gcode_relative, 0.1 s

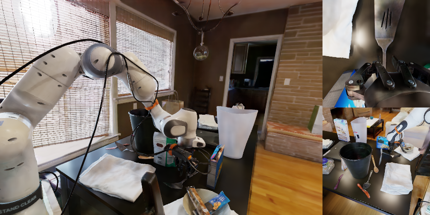R 607 -193 37, 0 0 -100, -2 100 0, 38. Camera 6 -610 534, 69 69 -20, 71 -70 3

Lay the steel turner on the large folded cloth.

G91 G1 X-0.1 Y-0.7 Z-4.6 A0.0 B0.0 C0.0 S37.3
